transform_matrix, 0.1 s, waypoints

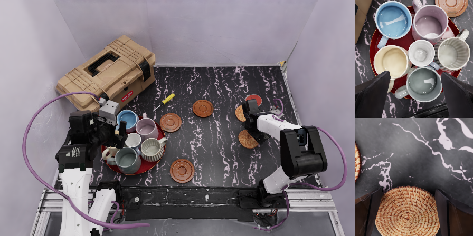R 299 -328 18, 32 -51 -80, -85 -53 0, 76. L 199 272 233, 74 -27 -62, -34 -94 0, 70. Camera -172 28 947, 52 2 -86, 0 -100 -2
right matrix: 0.422 -0.849 0.318 0.299 -0.675 -0.529 -0.515 -0.328 0.605 0.002 -0.796 0.018; gripper: 0.076
left matrix: 0.586 -0.340 0.736 0.199 -0.210 -0.941 -0.267 0.272 0.783 0.002 -0.623 0.233; gripper: 0.070

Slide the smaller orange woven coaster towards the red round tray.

right matrix: 0.440 -0.847 0.299 0.275 -0.695 -0.532 -0.483 -0.284 0.568 0.005 -0.823 0.013; gripper: 0.075
left matrix: 0.586 -0.334 0.738 0.199 -0.208 -0.943 -0.262 0.272 0.783 0.000 -0.622 0.233
